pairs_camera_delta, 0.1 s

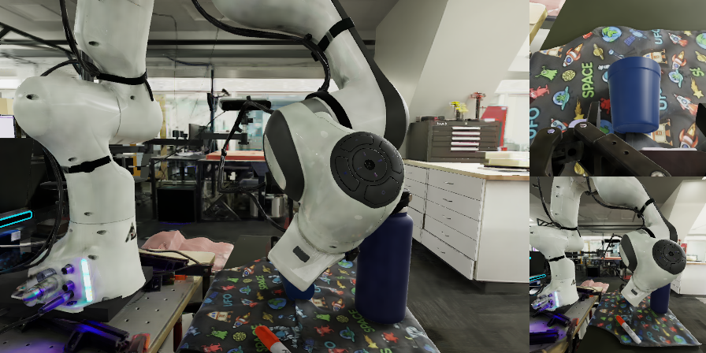R 75 158 566, -5 49 87, 100 1 5, 88. Camera 318, 2 -99 -12

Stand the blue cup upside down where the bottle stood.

position x=-5 y=+3 z=+0 rotation rx=+0.8 ry=+0.0 rz=+0.0 grip=-1
